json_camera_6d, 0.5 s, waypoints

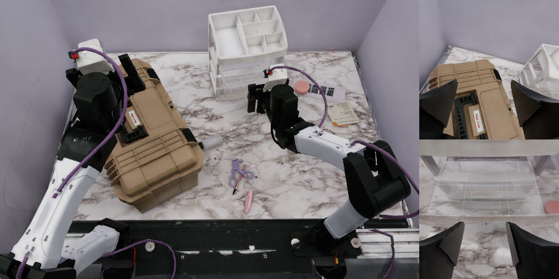R 163 -151 987, -20 -70 69, 98 -19 10, 67. L -231 -164 741, -17 -82 55, 96 -25 -7, 87. Camera 952, 0 -49 -87
{"right": {"position": [0.163, -0.151, 0.987], "rotation": [-0.061, -0.691, -0.720, 0.978, -0.185, 0.095], "gripper": 0.067}, "left": {"position": [-0.231, -0.164, 0.741], "rotation": [-0.198, -0.518, -0.832, 0.965, -0.253, -0.072], "gripper": 0.087}}

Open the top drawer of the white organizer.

{"right": {"position": [0.172, -0.115, 0.971], "rotation": [-0.061, -0.698, -0.714, 0.982, -0.170, 0.083], "gripper": 0.087}, "left": {"position": [-0.231, -0.164, 0.741], "rotation": [-0.198, -0.518, -0.832, 0.965, -0.253, -0.072], "gripper": 0.087}}
